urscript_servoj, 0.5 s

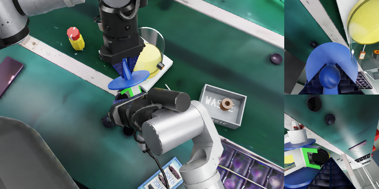R joints -55 -24 51 -103 -69 70 88, 271 140 157, -13 56 -82, -94 18 28, 0. L joints -49 53 -31 -85 87 98 -22, 353 194 149, -22 -28 -93, 96 -23 -16, 23. Camera 188 -68 869, 21 24 -95, 75 -66 0
servoj([-0.9607, -0.4249, 0.8902, -1.7919, -1.2016, 1.2249, 1.5376]) # right
rq_move(255) # right
servoj([-0.8635, 0.9274, -0.5448, -1.4845, 1.5182, 1.7141, -0.3896]) # left
rq_move(198) # left

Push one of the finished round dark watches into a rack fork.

servoj([-0.9579, -0.4495, 0.8792, -1.8644, -1.1977, 1.2522, 1.5847]) # right
rq_move(249) # right
servoj([-0.8643, 0.9224, -0.5502, -1.4829, 1.5321, 1.7350, -0.3854]) # left
rq_move(255) # left
